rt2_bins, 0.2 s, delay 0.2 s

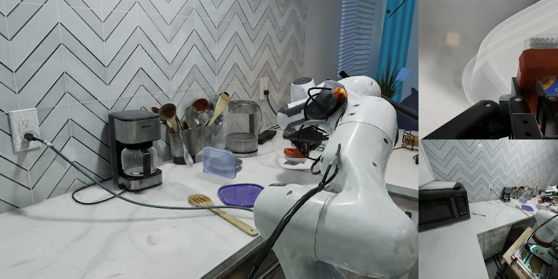R 846 198 55, 43 -2 -90, 4 100 0, 8. Camera -535 -57 483, 86 44 -26, 45 -89 0

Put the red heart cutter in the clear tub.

0 128 128 128 128 127 128 175
